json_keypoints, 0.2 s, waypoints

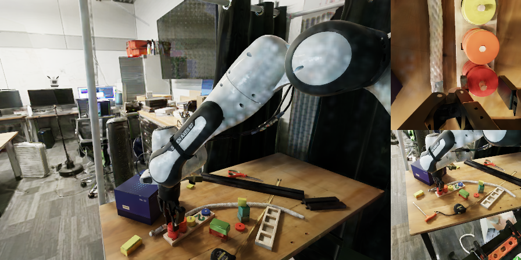R 631 125 59, -3 0 -100, -100 5 3, 36. Camera 136 456 551, 71 -65 -26, -68 -73 -3
{"arm": {"points": [634.3, 125.0, 178.9, 658.2, 123.2, 58.1, 602.8, 125.9, 59.9]}}

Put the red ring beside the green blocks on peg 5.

{"arm": {"points": [640.1, 126.0, 177.0, 657.3, 124.5, 56.4, 616.5, 126.5, 57.5]}}
